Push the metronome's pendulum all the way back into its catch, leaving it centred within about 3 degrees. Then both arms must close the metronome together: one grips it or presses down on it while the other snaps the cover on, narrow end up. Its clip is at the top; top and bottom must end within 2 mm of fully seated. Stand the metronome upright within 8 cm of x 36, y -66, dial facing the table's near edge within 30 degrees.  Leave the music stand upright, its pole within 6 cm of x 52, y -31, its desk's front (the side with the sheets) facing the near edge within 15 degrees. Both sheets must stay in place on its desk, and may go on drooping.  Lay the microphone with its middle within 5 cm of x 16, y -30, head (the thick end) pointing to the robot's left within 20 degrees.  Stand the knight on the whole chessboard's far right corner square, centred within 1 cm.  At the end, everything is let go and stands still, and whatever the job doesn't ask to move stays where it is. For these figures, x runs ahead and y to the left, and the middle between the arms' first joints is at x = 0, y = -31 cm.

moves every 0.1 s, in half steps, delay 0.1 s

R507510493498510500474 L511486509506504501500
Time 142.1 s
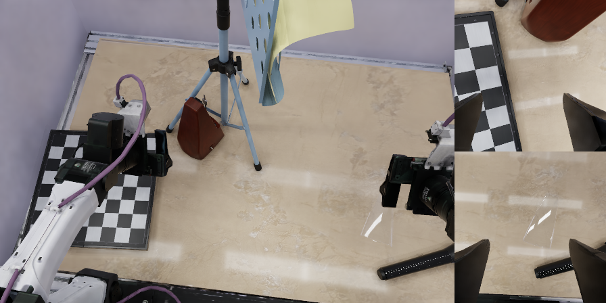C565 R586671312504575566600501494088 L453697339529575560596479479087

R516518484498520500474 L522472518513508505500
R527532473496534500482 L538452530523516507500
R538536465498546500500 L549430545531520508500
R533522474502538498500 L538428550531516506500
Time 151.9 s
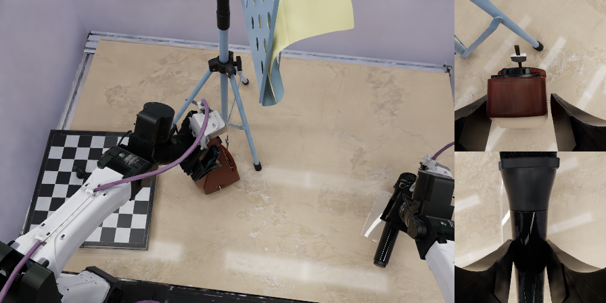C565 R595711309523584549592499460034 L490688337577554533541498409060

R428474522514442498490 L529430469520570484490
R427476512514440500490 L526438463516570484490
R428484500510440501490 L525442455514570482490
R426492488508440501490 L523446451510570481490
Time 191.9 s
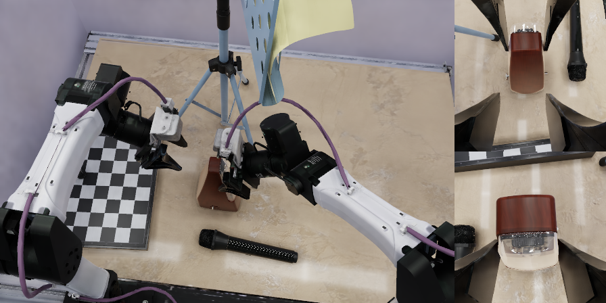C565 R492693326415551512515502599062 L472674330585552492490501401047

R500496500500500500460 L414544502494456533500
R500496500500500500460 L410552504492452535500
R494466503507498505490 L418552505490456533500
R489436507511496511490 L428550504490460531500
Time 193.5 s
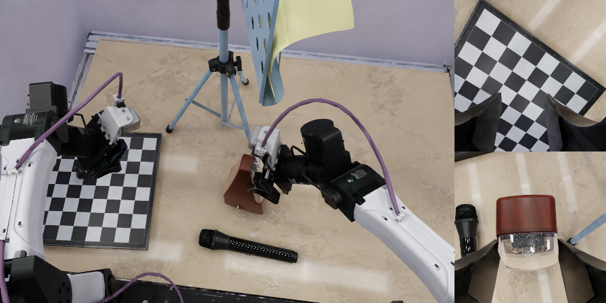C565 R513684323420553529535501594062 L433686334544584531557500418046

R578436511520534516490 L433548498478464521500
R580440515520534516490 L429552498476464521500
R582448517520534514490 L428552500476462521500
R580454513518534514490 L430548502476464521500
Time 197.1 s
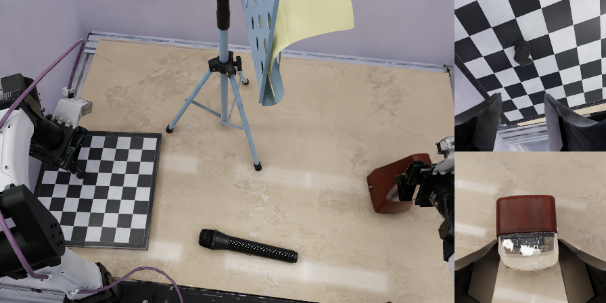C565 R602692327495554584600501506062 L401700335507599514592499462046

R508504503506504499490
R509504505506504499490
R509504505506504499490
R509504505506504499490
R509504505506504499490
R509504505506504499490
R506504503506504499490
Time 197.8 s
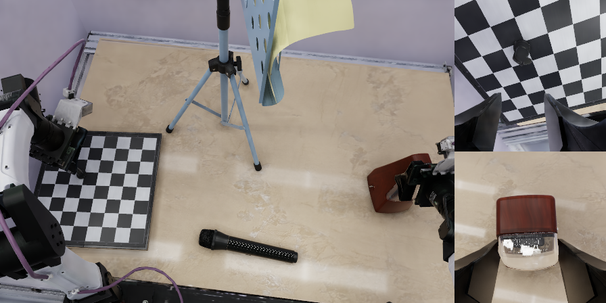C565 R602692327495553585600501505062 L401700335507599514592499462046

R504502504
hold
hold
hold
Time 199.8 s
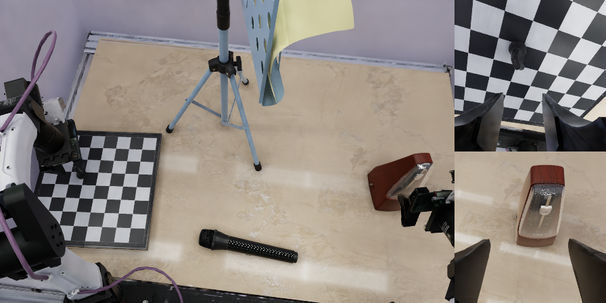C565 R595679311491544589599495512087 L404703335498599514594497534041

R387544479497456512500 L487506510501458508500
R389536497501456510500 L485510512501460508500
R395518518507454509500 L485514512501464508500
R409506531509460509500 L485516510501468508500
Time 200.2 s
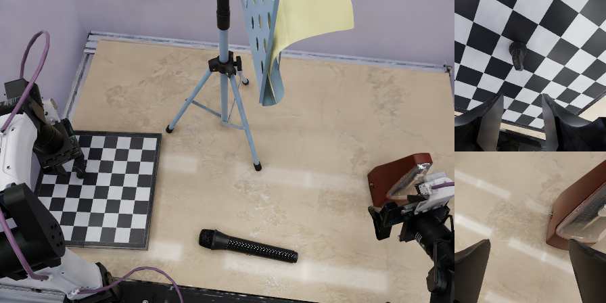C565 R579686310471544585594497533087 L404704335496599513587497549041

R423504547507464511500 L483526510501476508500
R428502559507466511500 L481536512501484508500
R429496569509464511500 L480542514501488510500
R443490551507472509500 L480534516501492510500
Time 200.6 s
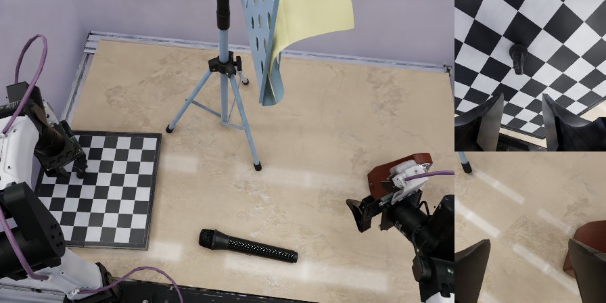C565 R569690318456542580588500548087 L404707335495599513583497556041

R446478555511470511500 L480534516499492508500
R443464561515468510500 L480536516499494508500
R433458578519462512500 L482544514497494508500
R443462561515468510500 L483542510497496506500
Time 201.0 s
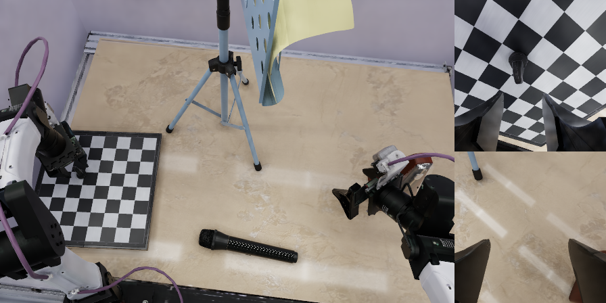C565 R563692327446540574581502558087 L403709336494599514582497556041

R440468557515466510500 L481542512497496506500
R436460558519462512500 L482542514497496506500
R427460569520458514500 L482546514497496506500
R424472571516454514500 L483540510497496506500
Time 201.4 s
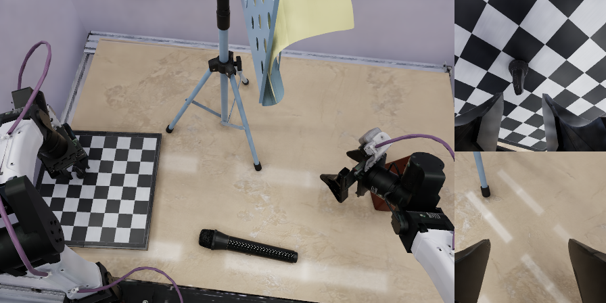C565 R556693337435535568573503568087 L403713337494599514582497557041

R421474568516454514500 L483532508497496506500
R425470561518454514500 L483522510499496508500
R424474559518452516500 L485520508497496506500
R422478555516452516500 L485520508497496506500
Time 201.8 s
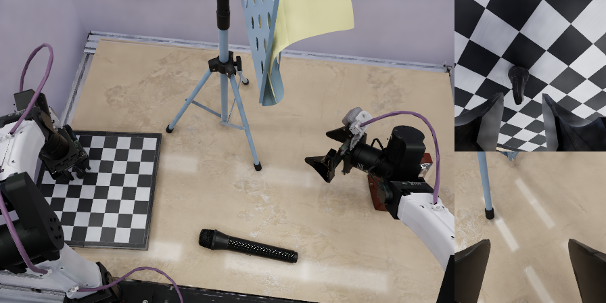C565 R547694348423528557560504580087 L402714337494599514582497557041

R427478551514454515500 L487520506497496506500
R423482549512452517500 L487518506497496506500
R423482547512450517500 L490510503
R430484542510454517500 L494504503
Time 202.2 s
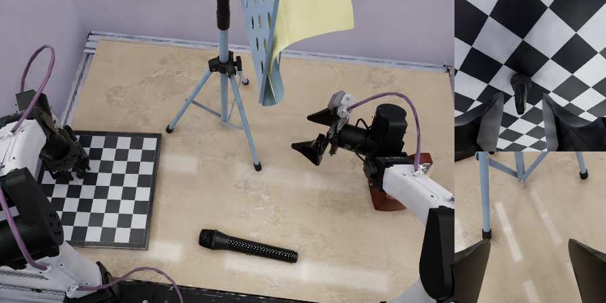C565 R538694359412520544545502589087 L401717338491599513581500558041

R428492539506452517500
R426492537504450518500
R429490534502454518500
R435494528500456516500
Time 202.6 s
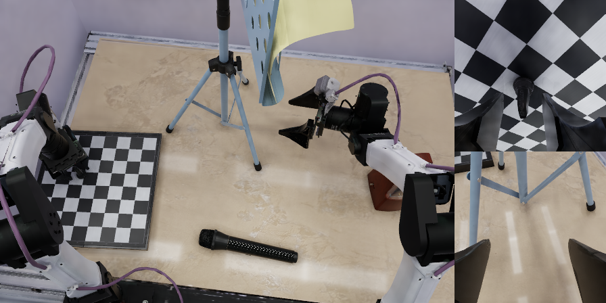C565 R529695369405512528528499596087 L400717338490599513581501559041

R444496517496460515500
R449492514495462513500
R455492509493466511500
R464492500491472509500
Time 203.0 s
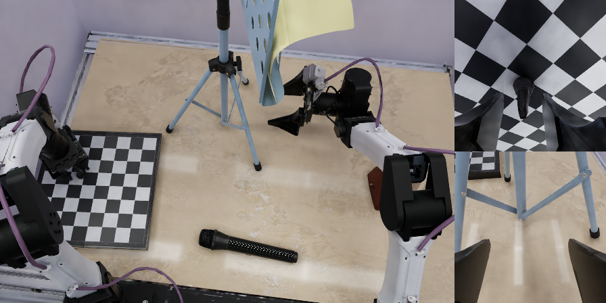C565 R523696375401506515515498599087 L400717338490599513581501559041

R470494497491476507500
R473494495491478507500
R474494499493480505500
R474496499493480505500
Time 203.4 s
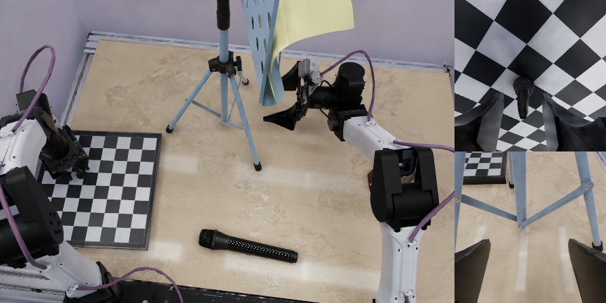C565 R520696377400502508508498600087 L400717338490599513581501559041

R475498497490480503500
R475498497490480503500
R479500494490484503500
R483500492490486501500
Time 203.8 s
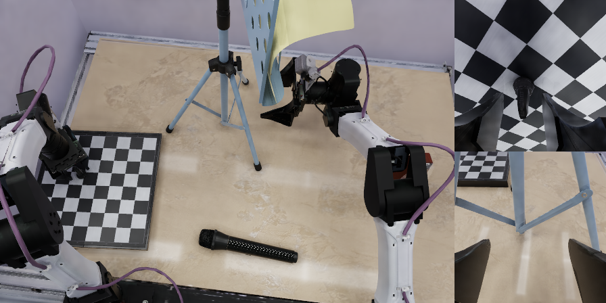C565 R518696379400500503503498600087 L400717338490599513581501559041

R486500487490490501500
R489496489490490499500
R489496489492492499500
R489498489492492499500
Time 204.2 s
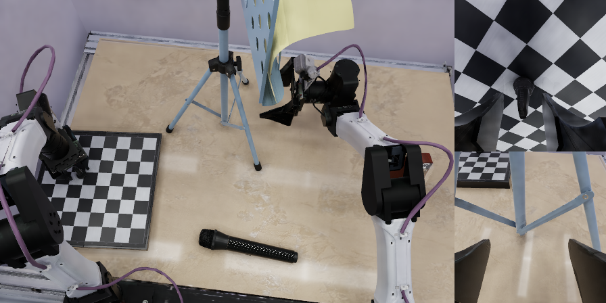C565 R517696379400500502502498600087 L400717338490599513581501559041

R491500489492492499500
R493502493492494499500
R498504496494498499500
R502508500
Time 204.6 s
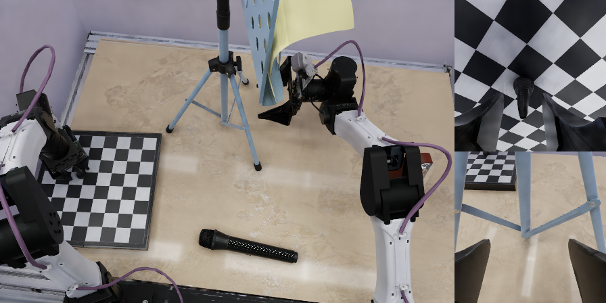C565 R516695377400500498498501600087 L400717338490599512581501559041

R502508500
R502506500
R502504502
hold
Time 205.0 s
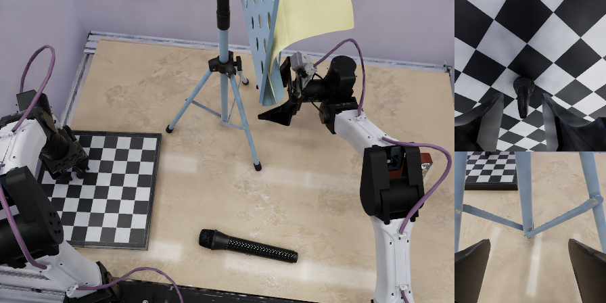C565 R516695377400500498498503600087 L400717338490599512581501559041

hold
hold
hold
hold
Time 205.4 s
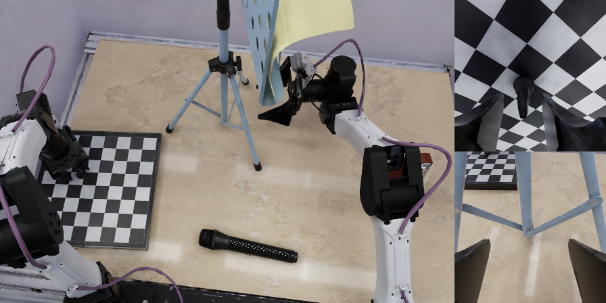C565 R516695377400501498498502600087 L400717338490599512581501559041

hold
hold
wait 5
R484498498500498502494 L500500500500500500494
R466498498500498502494 L500500500500500500494
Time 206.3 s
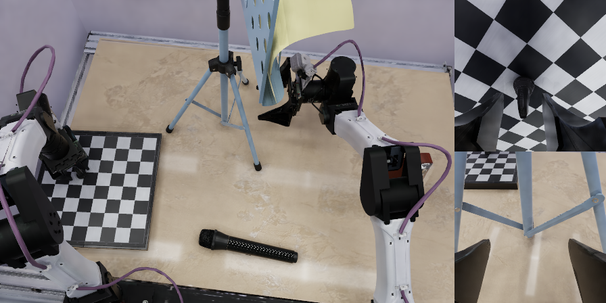C565 R516696377400500498498502600086 L400717338490599512581501559040

R451498496500496500488 L504478502500500500488
R437498493498494500488 L509458505500500500488
R431490496500496500488 L530452519500500500488
R434486500502496500488 L552452532502500500488
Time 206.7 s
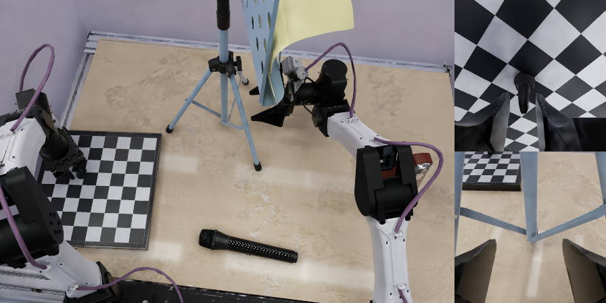C565 R509698375400500495495502600070 L401714338491599511581501559024

R440484503500498500488 L575468540502500500488
R444486504500500500488 L585482538500496500489
R457488507500500500488 L562492529500492500492
R458490505498500500488 L558498530498490502494
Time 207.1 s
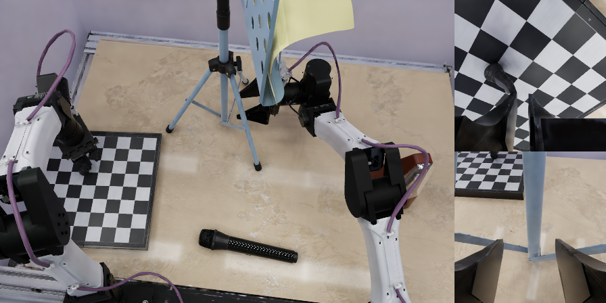C565 R501697374400500493493502600054 L414710344492599513584499555007

R456488505498500500488 L558496534500490504495
R462486504498500500488 L548494535500490504500
R458486503498498500488 L559494537502492504500
R456484501498498500491 L561494539500492504500
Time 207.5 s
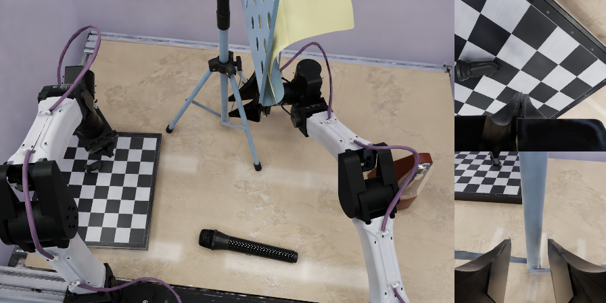C565 R496698374400500492492501600037 L424710349493599512583499555000

R462486504 L550494532500492504500
R464488502498498500500 L556494536500492504500
R468488502 L558494534500490504500
R472486503 L552494532501490506500
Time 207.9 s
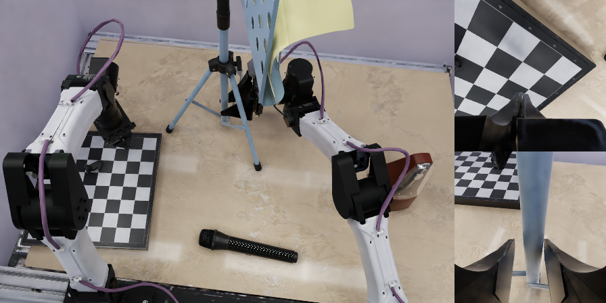C565 R492698374400500490490501600033 L434710355493599512583499556000

R470486501496498500500 L550498530501492506500
R470484499 L541502521500492504500
R470484499 L531502521500492504500
R476486499 L516502514500492504500
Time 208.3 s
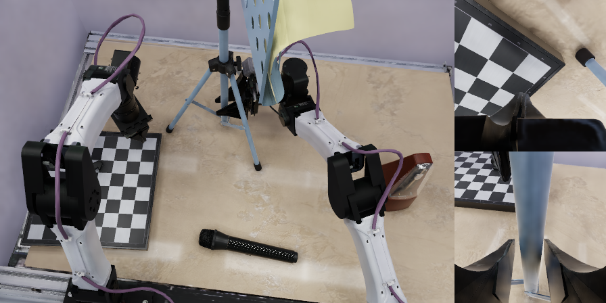C565 R489698374401500489489501599033 L442711359492599512583500556000

R482484502 L507506511501494506500
R488484503 L501512508503494506500
R490484503 L501516508503496506500
R490486503 L501518508502496504500
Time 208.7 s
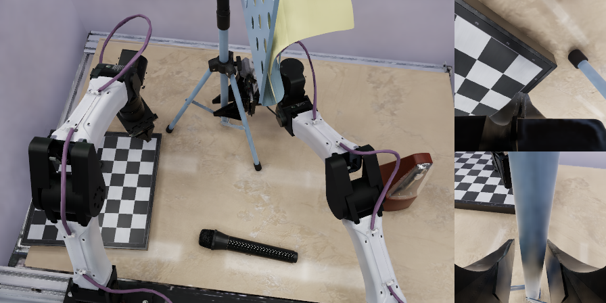C565 R488698374401500489489501599033 L444712360492599511582500558000

R490486503 L499522508502496504500
R490486501 L496526504
R492492499 L496528502
R496498498 L496526498
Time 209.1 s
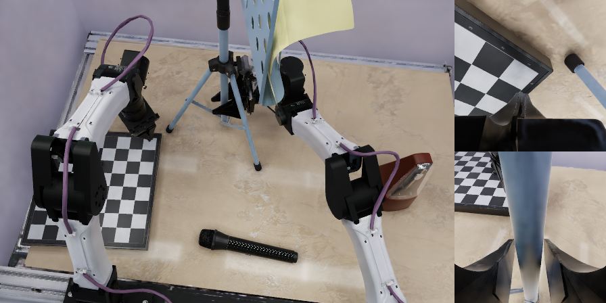C565 R487696374401500489489502599033 L444714361492599512582499558000

L496522498
L496518498
R502498502 L496514498
L496514496
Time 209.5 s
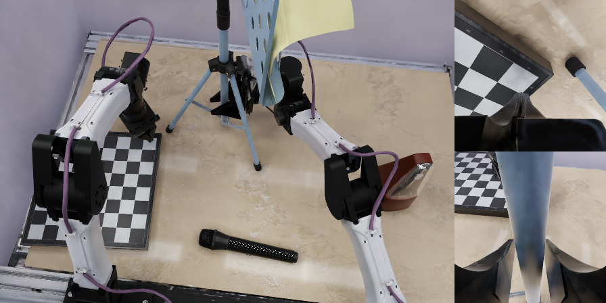C565 R486696374401500489489503599033 L444715361492599513581499558000

L496512496
L496512496
L496510496
L496508498
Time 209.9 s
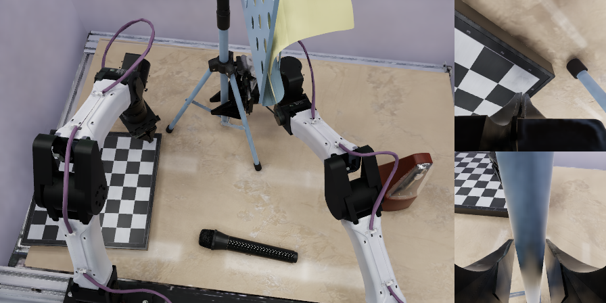C565 R486696374401500489489503599033 L444716360491599512581500559000

L498504500
hold
hold
hold
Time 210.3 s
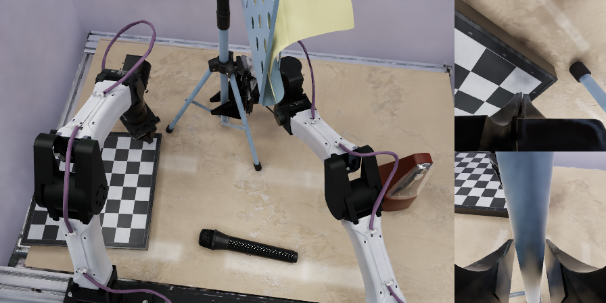C565 R486696374401500489489503599033 L444717360490599512581501559000

hold
R502498502502500500468 L498472498500502500540
R502498502502500500468 L496446496500504500540
R502498500500500500480 L481434490500514500537
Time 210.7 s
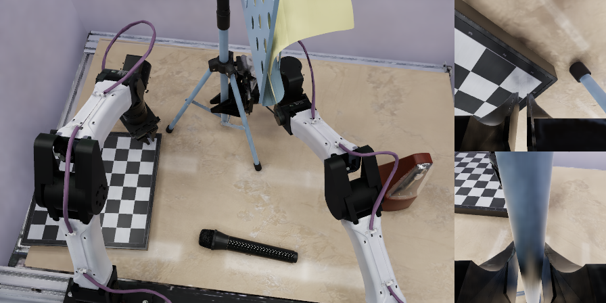C565 R486696374401500490490501599017 L444717360490599511581502559039

R502496498496498498484 L466426486500522498507
R502476500502498502484 L444434472500536496500
R500456502510498503484 L427432464499546494500
R500438502517500506490 L417432459503554494500
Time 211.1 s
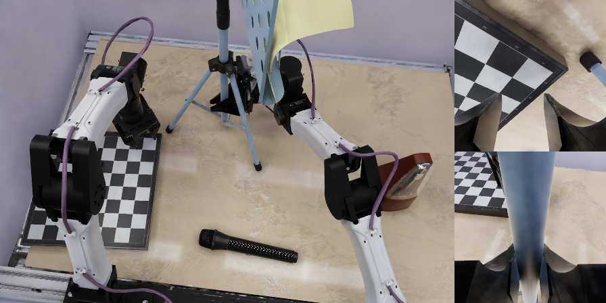C565 R486696374401500489489501599017 L438712358490599509587504550045

R500420504523500507490 L415440447499560492500
R500420504523500509490 L447456456499550494500
R502390502527500511490 L455464463497548492500
R502360500532500512490 L462468464499548492500
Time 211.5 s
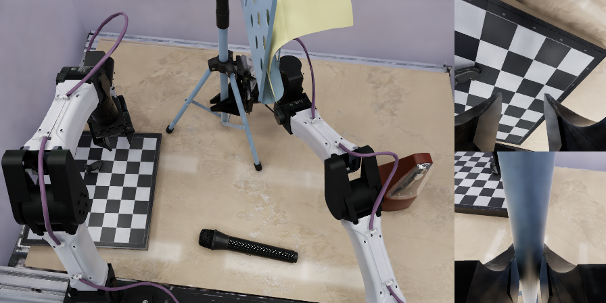C565 R486696375401500489489501599017 L427708353493599509595504532045

R502338498536500514490 L459466462499546492500
R502340498536498514490 L466466468501534494500
R502344498538498514490 L484464480503524494500
R504348498542500513490 L499468488505516493500
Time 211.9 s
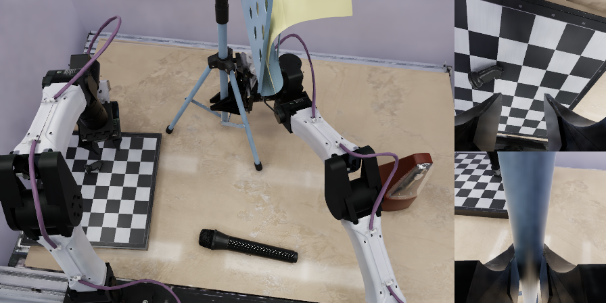C565 R486694375401500489489504599017 L421707349495600507598504517045

R504356498542500513490 L505474489503512494500
R504358498544500515490 L505472491505508493500
R504356498544500515490 L505474491505506493500
R502356498546500515490 L503476494505504495500
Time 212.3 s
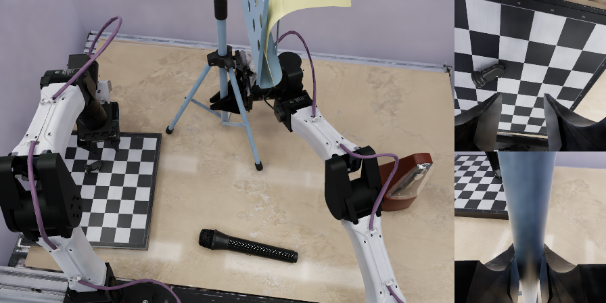C565 R486694375401501489489506599017 L421706349497600508599502513045

R504336498544500515490 L484480486502518496500
R504350498542500513490 L482492486498518498500
R504356496536500512490 L469500479494530499500
R507390493525506509490 L469504477492540499500
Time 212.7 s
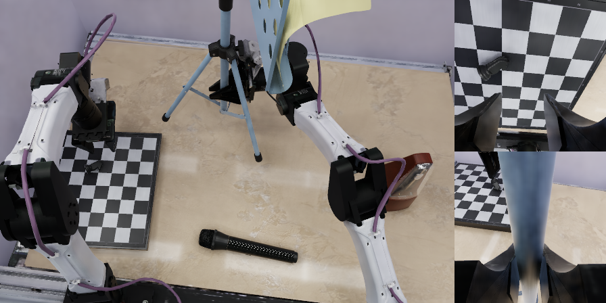C565 R486677375401497490490490599017 L419702347499600509600500506045

R509424495513510505490 L471506477492550499500
R514454500498520504490 L473504479492554501500
R517480508488528503490 L480506482492556501500
R522498518483540506490 L482506484492558501500
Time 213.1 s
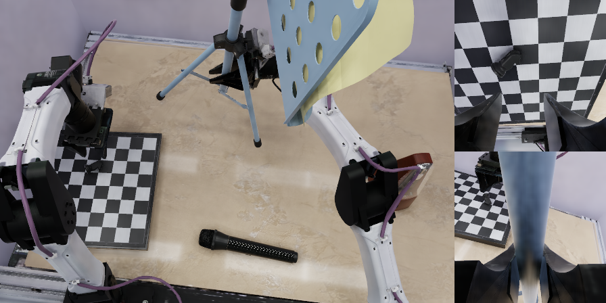C565 R487663373401494491493475597017 L415703344501600506598500482045

R527506527479550508490 L482508484490558501500
R530508533479556510490 L480508482490558503500
R532498537483560512490 L478508482490558503500
R534486536486560516490 L478508482491558505500
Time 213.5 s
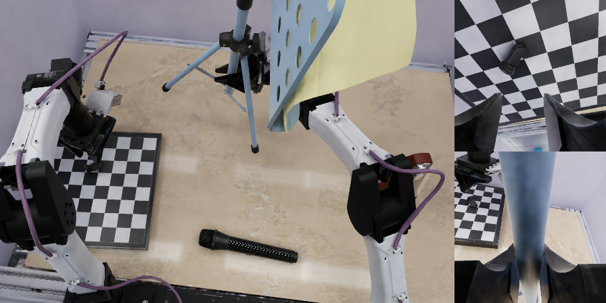C565 R491664375401492511513479597017 L413704342502600502590499456045

R536478534490560517490 L476506483493558505500
R536472532494560519490 L474506483493558507500
R535470528494560521490 L472506483493556509500
R533470524494558521490 L474504487493548509500
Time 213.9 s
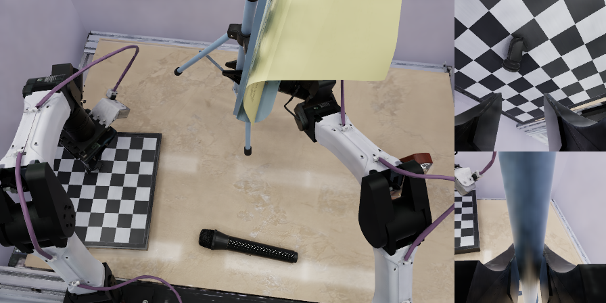C565 R497662380408489537539482590017 L411704340501600499574498433045

R531472521495558523490 L477504491495542509500
R530474519495556525490 L481504494497528506500
R534476516495556525490 L485504496497516506500
R536476516495556527490 L488504499498508504500
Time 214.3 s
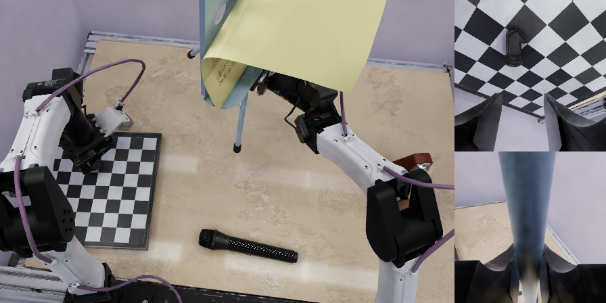C565 R500660383420486559560485578017 L409704338499600497562498422045

R540474515495558527490 L490504501
R542472515497558529490 L492504501
R544470513497556530490 L492504499
R544472511499556530490 L494504499
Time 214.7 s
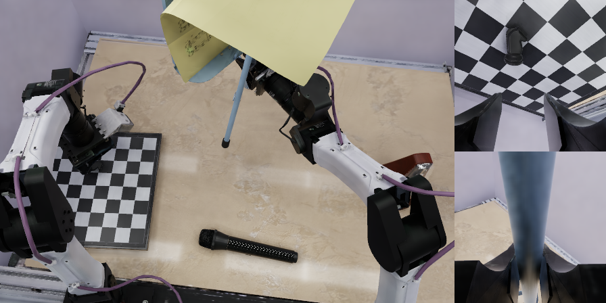C565 R505660386439485578579491561017 L408704338499600497560498420045

R545472509499556530490 L494504499
R547474509499556530490 L496502500
R547476505501556530490
R547480505499556528490
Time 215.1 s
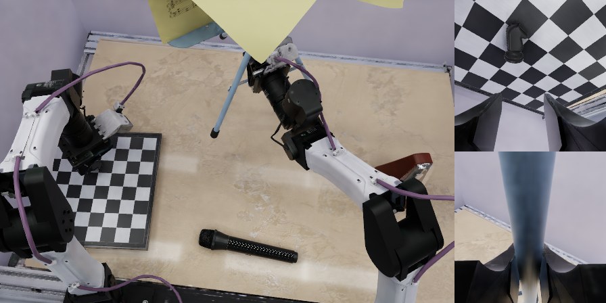C565 R510660389461485591592497539017 L408705338498600497561499421045

R547482505499556528490
R545486505501552526490
R541490507501550526490
R531500508501544522490
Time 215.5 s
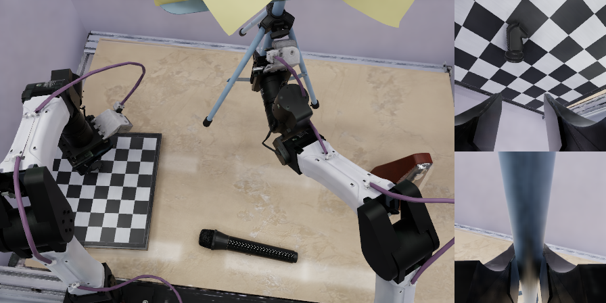C565 R516660390486486598599504514017 L408705338498600497561499421045

R523514509500538520490
R509544511500526516490
R501576512497518510490
R491600513497510506490
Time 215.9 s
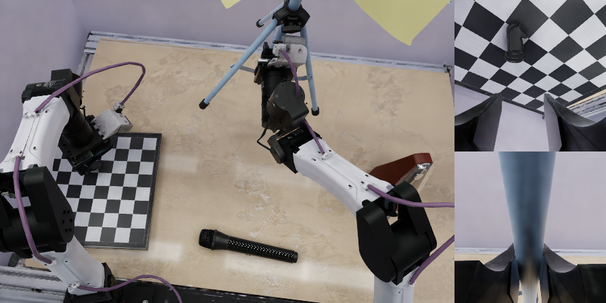C565 R521657390504483598599512498017 L408705338498600497561499421045

R485612512496504502490
R481622506492500499490
R480630502489498495490
R482628498487498493490
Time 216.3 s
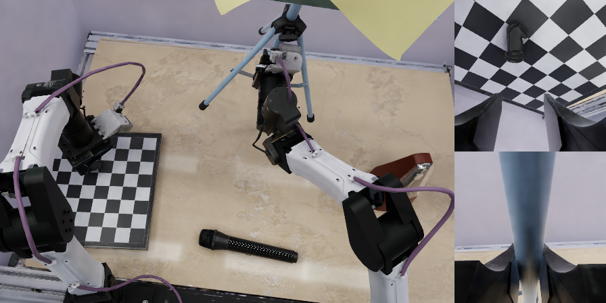C565 R522667392507486599599511494017 L408705338498600497561499421045

R483630496483496492490
R485630494481496490490
R485606492485496492490
R485606490483496490490
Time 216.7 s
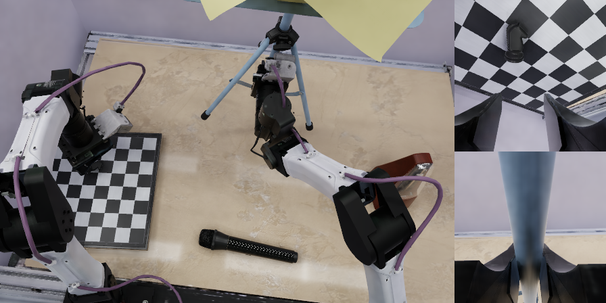C565 R521677393507491599600507494017 L408705338498600497561499421045

R487606489481496490490
R488608487481496490490
R486604487481496490490
R488604487483496490490
